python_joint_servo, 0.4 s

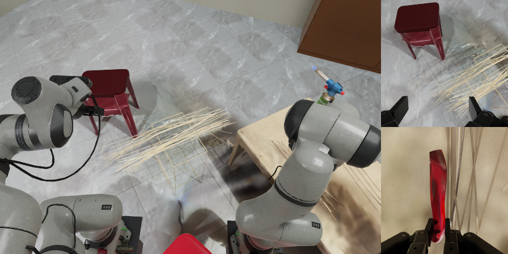R joints -8 17 -32 -152 33 164 -101, 276 -599 18, 0 -1 -100, 50 -87 1, 20. L joints 6 -63 4 -160 1 126 7, 348 362 415, 49 1 -87, 1 -100 -1, 88. Camera -176 -32 1124, 56 1 -83, 4 -100 2
right.servo_j([-0.132, 0.304, -0.552, -2.661, 0.583, 2.869, -1.765])
right.gripper.move(0.020)
left.servo_j([0.109, -1.108, 0.075, -2.799, 0.023, 2.190, 0.122])
left.gripper.move(0.088)

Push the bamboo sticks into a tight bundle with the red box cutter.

right.servo_j([-0.178, 0.381, -0.545, -2.538, 0.582, 2.801, -1.784])
right.gripper.move(0.000)
